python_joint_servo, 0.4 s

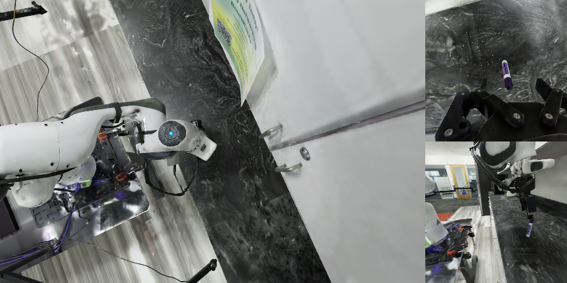R joints -9 4 -7 -132 1 149 -2, 551 -164 138, 21 -7 -98, 29 96 0, 87. Camera 532 -269 1125, 5 9 -99, 89 -45 0
arm.servo_j([-0.163, 0.067, -0.122, -2.304, 0.015, 2.595, -0.028])
arm.gripper.move(0.087)

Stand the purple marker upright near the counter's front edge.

arm.servo_j([-0.163, 0.216, -0.117, -2.262, 0.042, 2.708, -0.035])
